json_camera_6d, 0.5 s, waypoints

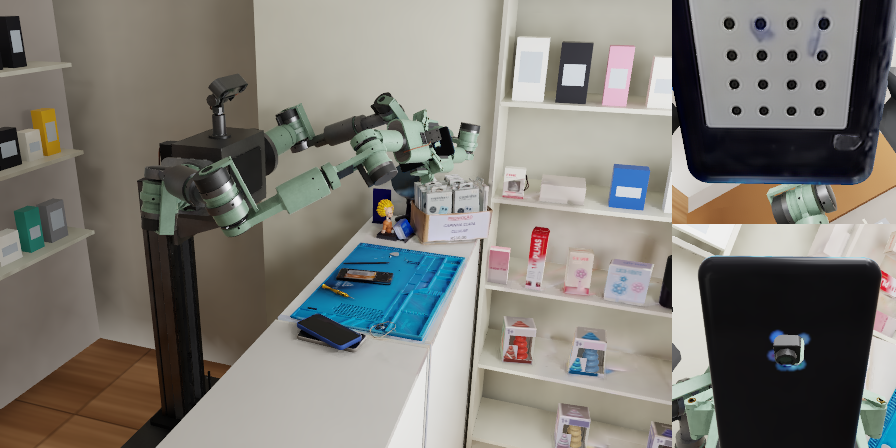R 255 -200 1573, 60 -9 80, 26 96 -9, 75. L 187 -174 1646, -59 9 -80, -27 -96 9, 72. Camera 804, 0 -94 -34
{"right": {"position": [0.255, -0.200, 1.573], "rotation": [0.757, -0.261, -0.598, 0.262, 0.961, -0.088], "gripper": 0.075}, "left": {"position": [0.187, -0.174, 1.646], "rotation": [0.762, -0.272, -0.587, -0.272, -0.958, 0.090], "gripper": 0.072}}

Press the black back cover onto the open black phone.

{"right": {"position": [0.259, -0.201, 1.579], "rotation": [0.755, -0.261, -0.601, 0.263, 0.961, -0.087], "gripper": 0.075}, "left": {"position": [0.187, -0.174, 1.646], "rotation": [0.763, -0.271, -0.587, -0.272, -0.958, 0.088], "gripper": 0.067}}
